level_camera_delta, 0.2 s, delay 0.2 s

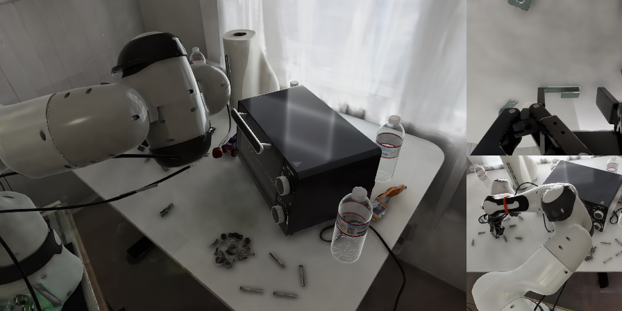R -369 630 895, -58 82 -2, 4 0 -100, 60. Camera 647, -5 62 78, 100 9 0

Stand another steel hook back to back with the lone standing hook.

R501500499500500500499
